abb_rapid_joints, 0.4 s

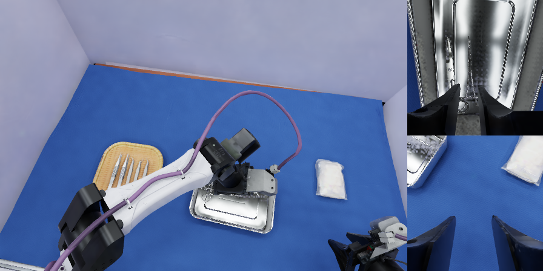R joints -30 48 33 -35 -46 -39, 237 -316 142, 74 40 -54, 47 -88 0, 44. L joints -43 129 109 -53 18 44, 332 -46 66, -2 -41 -91, -100 -1 2, 21. Camera 143 -1 749, 45 7 -89, 17 -99 0
T_ROB_R: MoveAbsJ [-29.8,47.6,33.5,-34.7,-45.8,-39.2], vmax, fine, tool0;
T_ROB_R: g_MoveTo 43.7;
T_ROB_L: MoveAbsJ [-43.2,128.6,108.8,-53.3,18.0,43.5], vmax, fine, tool0;
T_ROB_L: g_MoveTo 21.5;

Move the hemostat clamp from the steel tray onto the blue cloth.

T_ROB_R: g_MoveTo 42.8;
T_ROB_L: MoveAbsJ [-43.2,127.9,102.9,-47.8,17.3,42.8], vmax, fine, tool0;
T_ROB_L: g_MoveTo 21.9;
